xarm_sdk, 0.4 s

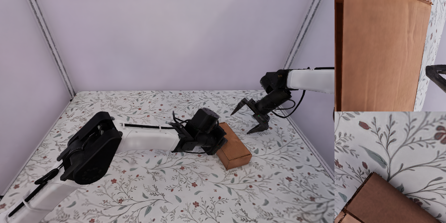R 439 -277 75, 4 57 -82, -63 -62 -47, 94. L 360 -195 60, 40 -75 -52, 25 -45 85, 0. Camera -91 8 578, 77 2 -64, 2 -100 -2
right.set_servo_cartesian([438.7, -277.2, 74.5, -150.2, 19.6, -34.4])
right.set_gripper_position(845)
left.set_servo_cartesian([359.9, -195.1, 59.5, 121.3, 0.3, 28.5])
left.set_gripper_position(0)

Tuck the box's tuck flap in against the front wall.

right.set_servo_cartesian([431.9, -269.3, 43.3, -173.3, 28.3, -55.9])
right.set_gripper_position(850)
left.set_servo_cartesian([359.2, -193.9, 54.7, 122.7, 0.5, 28.7])
